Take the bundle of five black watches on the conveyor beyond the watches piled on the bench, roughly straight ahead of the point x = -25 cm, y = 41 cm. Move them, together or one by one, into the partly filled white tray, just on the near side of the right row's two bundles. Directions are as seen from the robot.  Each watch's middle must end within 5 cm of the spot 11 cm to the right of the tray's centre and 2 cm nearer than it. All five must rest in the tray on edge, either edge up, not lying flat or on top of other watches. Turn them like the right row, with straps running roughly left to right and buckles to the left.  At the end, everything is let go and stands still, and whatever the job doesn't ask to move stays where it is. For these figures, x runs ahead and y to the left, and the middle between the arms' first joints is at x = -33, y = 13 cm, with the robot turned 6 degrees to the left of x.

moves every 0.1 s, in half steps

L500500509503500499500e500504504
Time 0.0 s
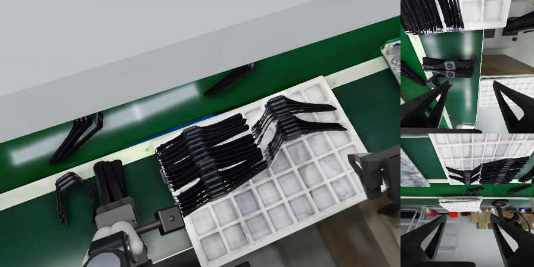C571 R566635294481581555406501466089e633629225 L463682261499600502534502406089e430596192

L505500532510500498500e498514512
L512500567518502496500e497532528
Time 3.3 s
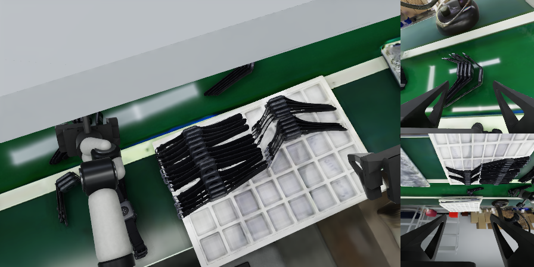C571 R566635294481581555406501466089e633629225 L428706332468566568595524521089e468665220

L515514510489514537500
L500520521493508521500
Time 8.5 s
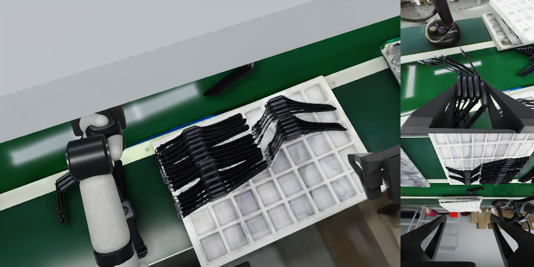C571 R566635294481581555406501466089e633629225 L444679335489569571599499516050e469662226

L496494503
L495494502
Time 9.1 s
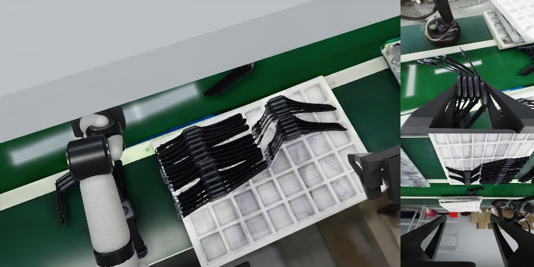C571 R566635294481581555406501466089e633629225 L444680335489570571599499516050e469662226

L499494502
hold
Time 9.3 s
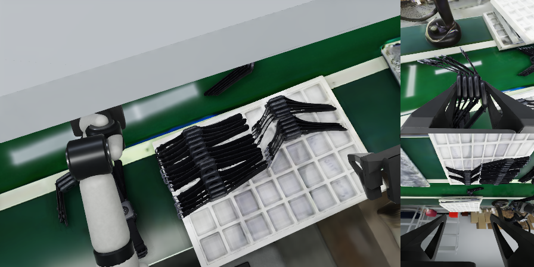C571 R566635294481581555406501466089e633629225 L444679335489569571599500516050e469662226

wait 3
L511504501498502499500e502500501
L537514504496508500500e506502501
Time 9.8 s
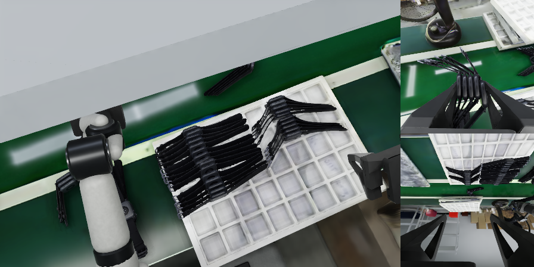C571 R566635294481581555406501466089e633629225 L444679335489570571599500515050e469662226

L575526508496516500500e514506499
L621542508493524501500e522512496
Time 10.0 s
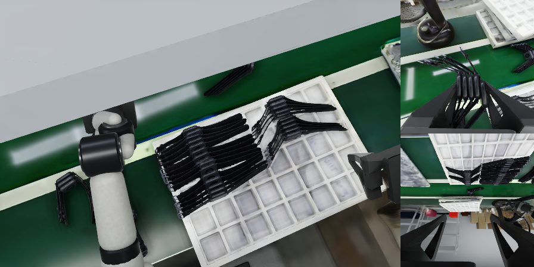C571 R566635294481581555406501466089e633629225 L454681336494571571600500508050e470662226

L648550502493528501500e531516494
L671554494493532501500e536518492
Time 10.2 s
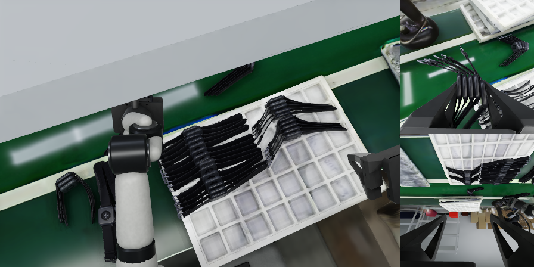C571 R566635294481581555406501466089e633629225 L470686336502573569600501497050e473664226

L690550484493536501500e541520490
L707546470496540500500e545518488
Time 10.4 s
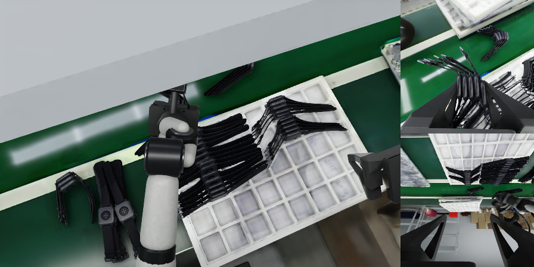C571 R566635294481581555406501466089e633629225 L491691334511574566598501483050e477665225

L717536455498540499500e546518486
L716524441499540497500e547516484
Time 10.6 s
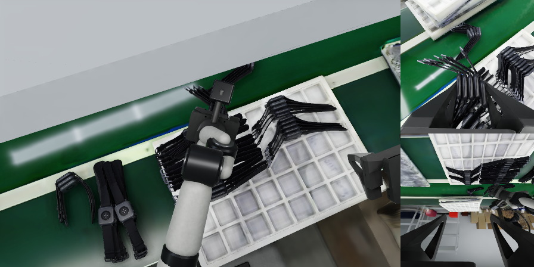C571 R566635294481581555406501466089e633629225 L513694329521575563595501468050e481667223

L710514426500542496500e545516483
L698502418505540496500e543514482
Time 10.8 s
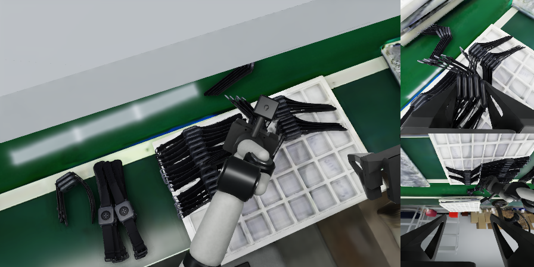C571 R566635294481581555406501466089e633629225 L530696323529575559590499457050e484668222

L680492413506536497500e542512481
L660486413506532494500e539510482
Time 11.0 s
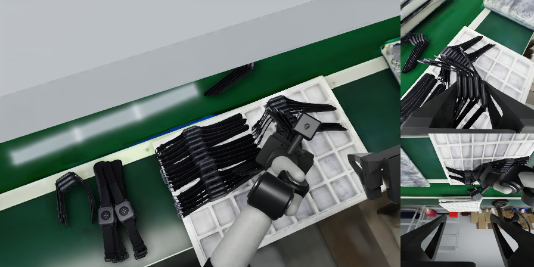C571 R566635294481581555406501466089e633629225 L553695311540573555581499442050e489669220

L636480421506528494500e535508485
L605480431506522497500e527506487
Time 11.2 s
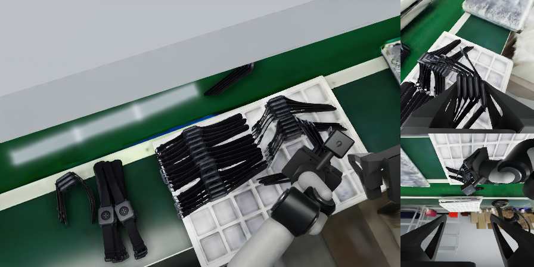C571 R566635294481581555406501466089e633629225 L563694304545572552576499435050e491670219

L576482448506516497500e522504489
L545488472504508497500e513502493
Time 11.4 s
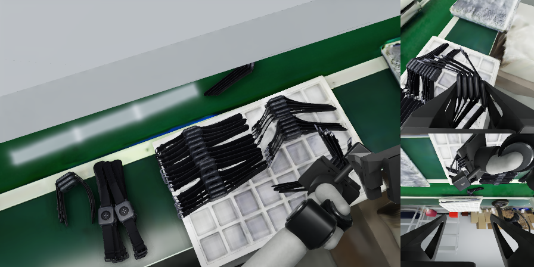C571 R566635294481581555406501466089e633629225 L572692297550571550571500430050e493670218

L518492492e508502498
L506494501
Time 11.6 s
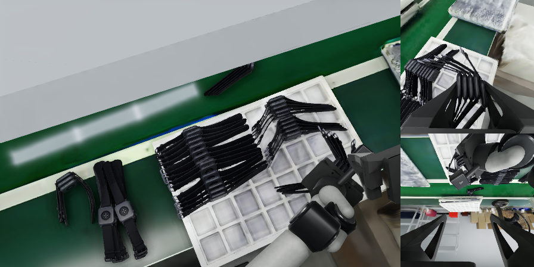C571 R566635294481581555406501466089e633629225 L573692297550571550571500430050e494670218

L504494502
L505494503
L506494501
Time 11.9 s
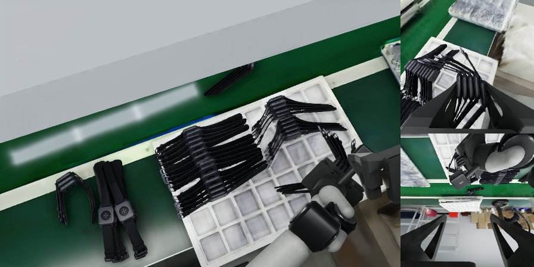C571 R566635294481581555406501466089e633629225 L573692297550571550571500430050e494670218

L506496501
hold
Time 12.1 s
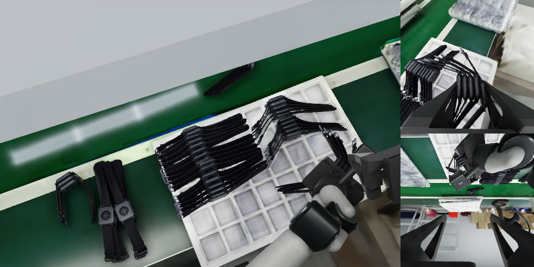C571 R566635294481581555406501466089e633629225 L574691297550570550571500430050e494670218

hold
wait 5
L503528499
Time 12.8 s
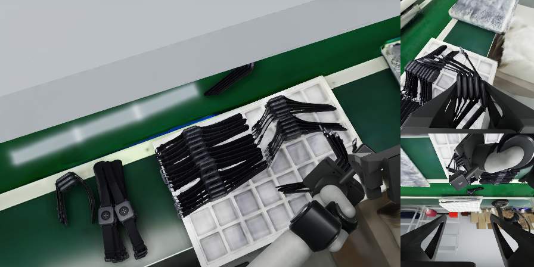C571 R566635294481581555406501466089e633629225 L574691297551569551571500430050e494670217

L508558498
L506574492500502500500
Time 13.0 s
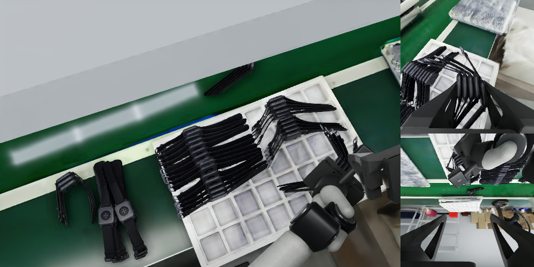C571 R566635294481581555406501466089e633629225 L575696298551568552571500430050e494671216

L504570488
L502554492
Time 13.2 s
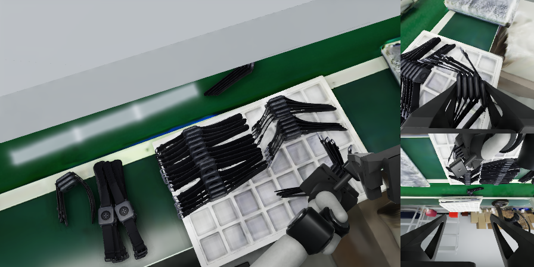C571 R566635294481581555406501466089e633629225 L576704296551569551571500429050e494671215

L505536496e510508485
L505530496e510508485
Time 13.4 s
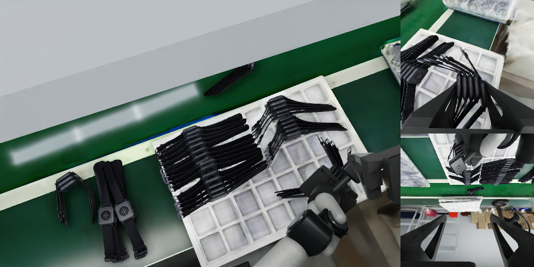C571 R566635294481581555406501466089e633629225 L576707296551569551571501429050e494672214

L502528496
L501520498
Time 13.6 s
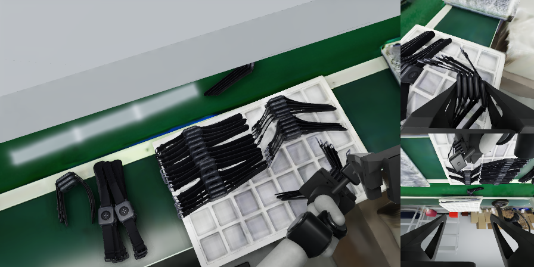C571 R566635294481581555406501466089e633629225 L577709296551569551570500429050e495672213

L499514502
L500514500
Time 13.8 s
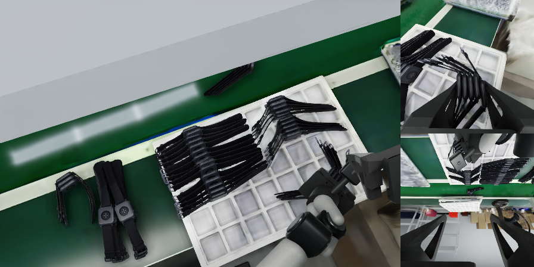C571 R566635294481581555406501466089e633629225 L577710296551569551571500429050e495672213

L498512499
L498512499
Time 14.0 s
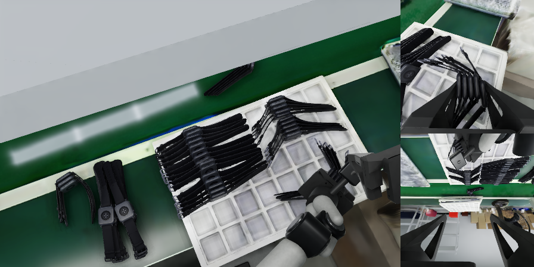C571 R566635294481581555406501466089e633629225 L577711296551569551571500429050e495673212

L498512499
L498514499
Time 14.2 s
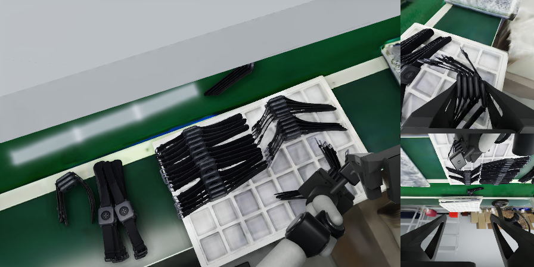C571 R566635294481581555406501466089e633629225 L577712296551569552571500429050e495673212

L499512497
L498506499498500499515
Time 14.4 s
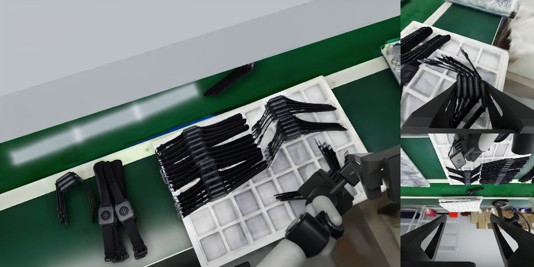C571 R566635294481581555406501466089e633629225 L577713296551569551571500429051e495673212

L498506499498500499515
L496506498497500501511
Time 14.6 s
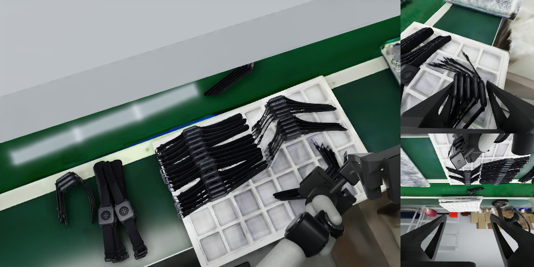C571 R566635294481581555406501466089e633629225 L577712297552568552571500429063e495673212

L497506496
L497506496
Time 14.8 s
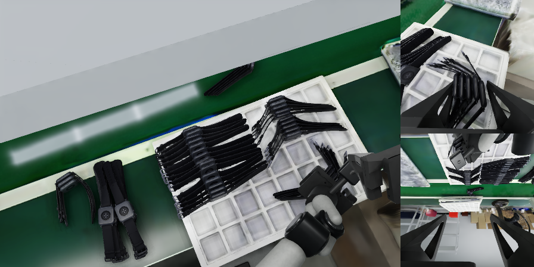C571 R566635294481581555406501466089e633629225 L577712297552568552571500429064e495673212

L497506496
L497504496
L497504496
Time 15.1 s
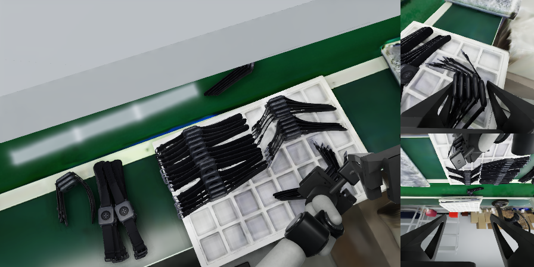C571 R566635294481581555406501466089e633629225 L577713296552569551571500429064e495673212

L499504497
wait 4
R513520509492514502493 L488486489
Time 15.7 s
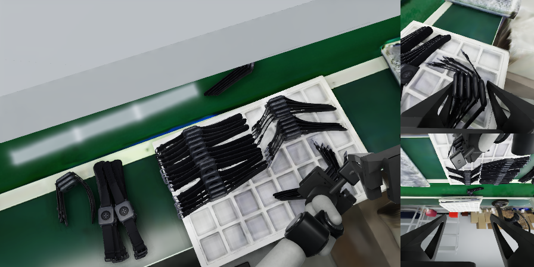C571 R566635294481581555406500466088e633630225 L576713296551569551571500429064e495673212

R526538519484528505493 L478470477
R533546520480532503500 L468456467
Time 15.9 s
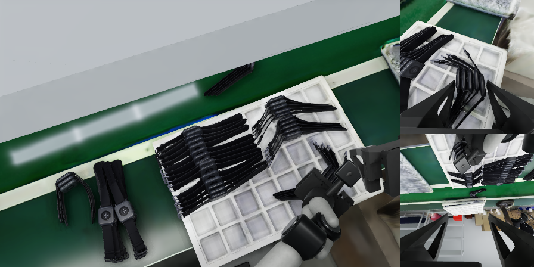C571 R568639295485584552403497476082e633630224 L573709294551569551571499430064e492673210

R531542519482530504500 L463454462
R524532515486524504500 L467462469
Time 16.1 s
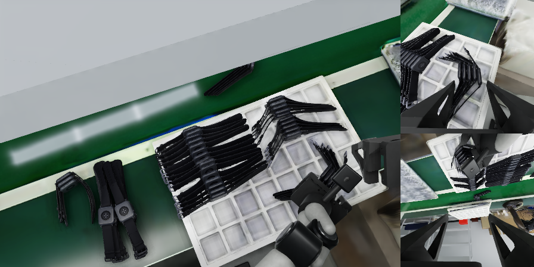C571 R570642297488587548401495485082e634630224 L570704290551569551571499430064e489674208

R522532514487522502500 L456466476
R522532514487524502500 L445466480
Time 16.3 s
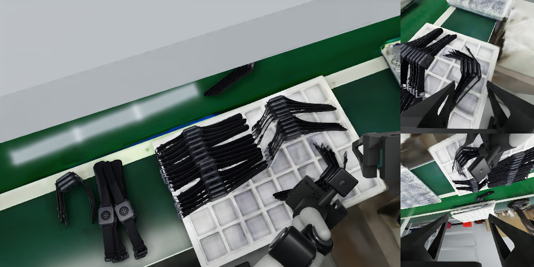C571 R572644298490588546401494490082e634631223 L567702288552569551571499430064e486674206

R524536515485526503500 L440464481
R521536511486524504500 L435470486
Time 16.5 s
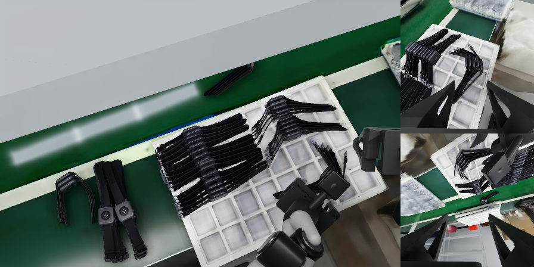C571 R574649300493591542400492502082e634631223 L560697286551569551571499430064e480673204

R519536508487524502500e498514499 L434472487
R515538506486524501500e497516501 L432472491
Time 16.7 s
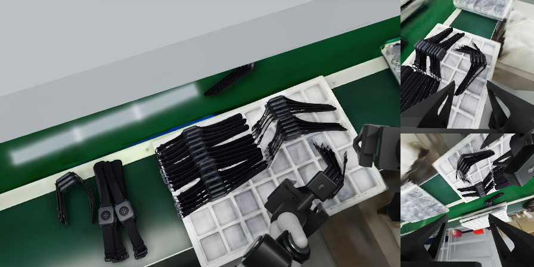C571 R576654300495593536401491511082e634632222 L553694285551569551571499430064e475672202

R512538504487524502500 L432472491
R510540503489524503500 L433472489
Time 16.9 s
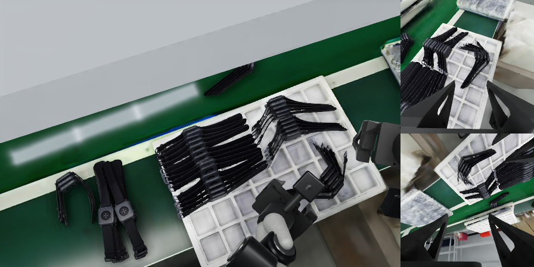C571 R577657301498594533402491519082e634633222 L546691285551569551571499430064e470670201

R510548498487522502500 L433472489
R506554494485522503500 L434472487
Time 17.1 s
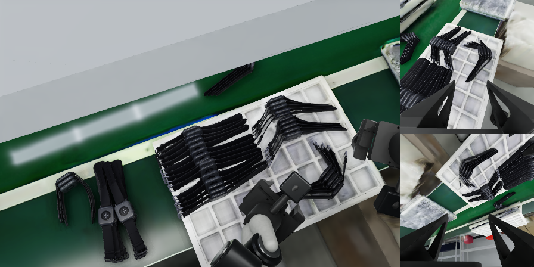C571 R579661301500596529404491528082e634634222 L539688284551569551571499430064e465668199

R500556491486522504500 L433472489
R496558486486522504500 L434472487
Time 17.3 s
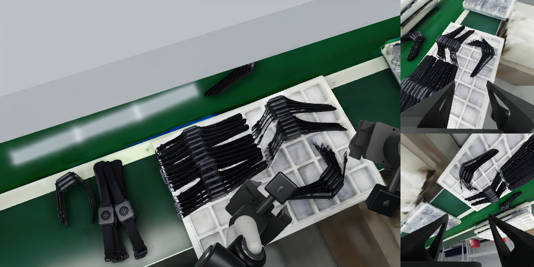C571 R579665301500597526407491534082e634634221 L534686283551569551571499430064e461667197

R495566484485524503500 L462484491e431448506
R494572481482526504500e498518495 L479492505
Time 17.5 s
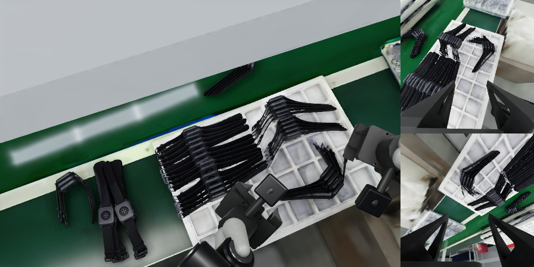C571 R579674298501598518411493545082e634635220 L529684282551570550571499429064e453661198

R492554485487518502500e497518496 L500496504
R495546488489520503500 L503494504
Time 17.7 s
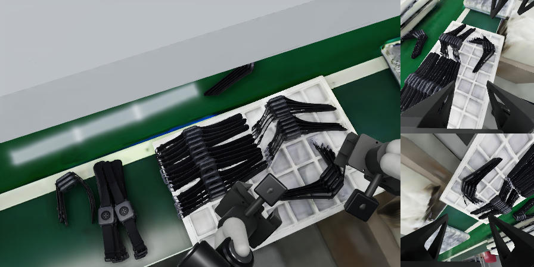C571 R578680297501599513415494552082e633637220 L529684282551570550571499429064e452660198

R498546495492524502500 L503494504
R496554486487520502500 L504496502e487486507
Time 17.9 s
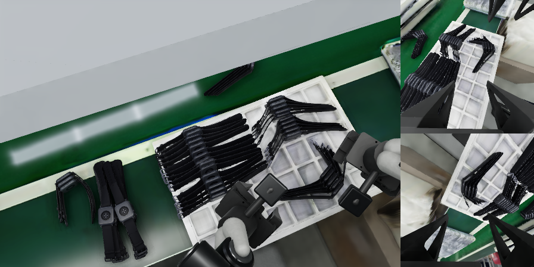C571 R578685296501600509420495559082e634637220 L529684282552569551571499429064e452660198

R493532487492510502500 L501496503e485484508
R494524494495508502500
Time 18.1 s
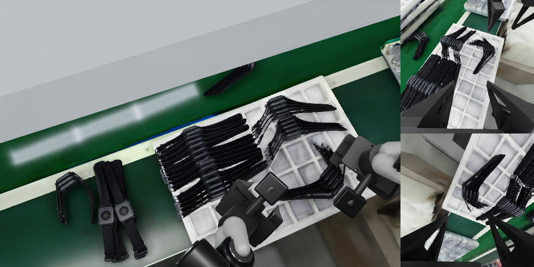C571 R578688295501600507422496562082e634637220 L529683282552569551571500429064e451659199

R496526495495510502500
R495528493495510502500e496514500
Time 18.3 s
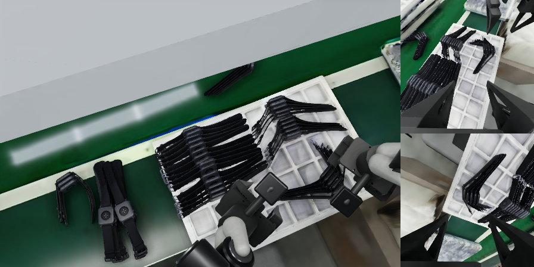C571 R577691294500600504424498565082e634637220 L529683282551569551571500429064e451659199

R496520495497508501500e496516498
R496512498497506501500
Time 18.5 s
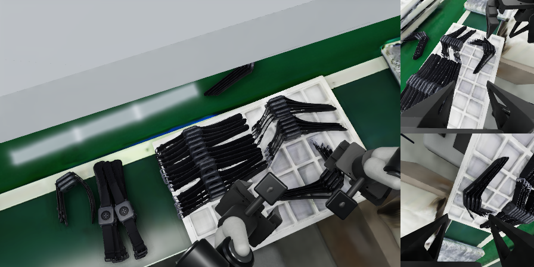C571 R577694293500600502426498567082e633639220 L529683282551569551571499429064e451658199

R501506503498506499500 Le488486505
R501510498497506501500 Le488486505
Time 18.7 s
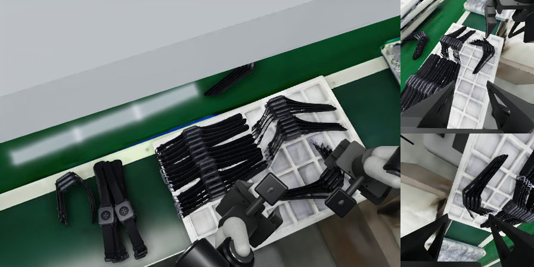C571 R577694293499600502427498568082e633639220 L529683282552569551571499429064e450658200

R501512498
R499512497497504501500
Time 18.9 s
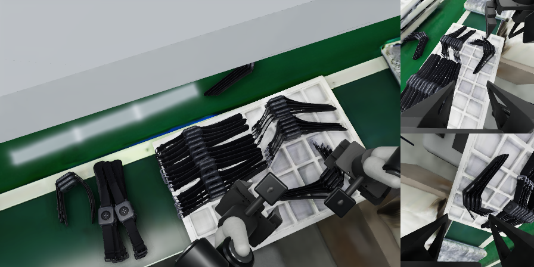C571 R577695293499600501428499569082e633639220 L529683282551569551571500429064e450657200

R498512499497506501500
R500508500
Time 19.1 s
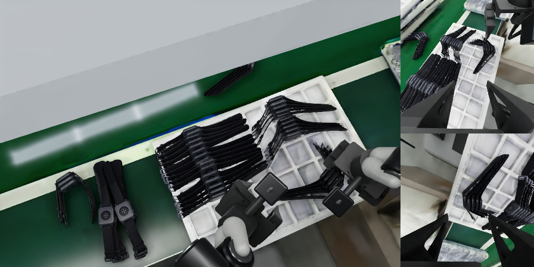C571 R577696293499600500429499570082e633639221 L529683282552569551571499429064e450657200

R502504501e496510498
Re496510498
